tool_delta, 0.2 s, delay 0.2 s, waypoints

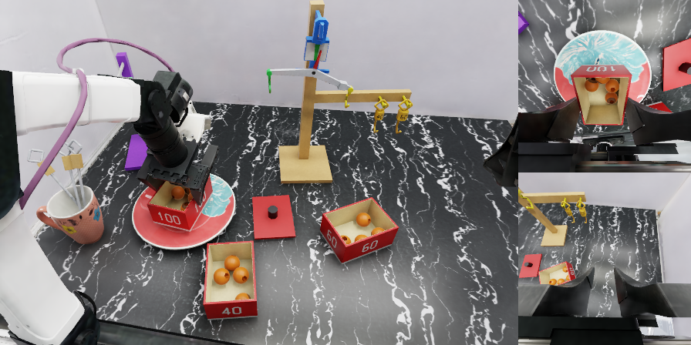R 374 341 385, 2 37 93, 100 0 -2, 42. L -168 483 467, 11 95 31, 95 -1 -31, 82. Camera 552, -1 68 73, 100 2 0

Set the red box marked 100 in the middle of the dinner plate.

R499500500499500500499 L500500512501500500484
